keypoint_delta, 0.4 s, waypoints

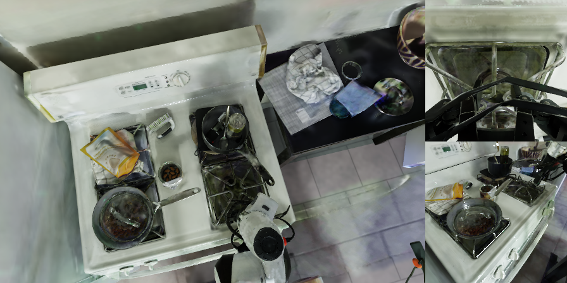R 98 996 36, -7 96 27, -97 -1 -23, 43. Camera 1062, 0 96 27, 100 0 0

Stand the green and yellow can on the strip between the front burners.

R503365498541486546452488529
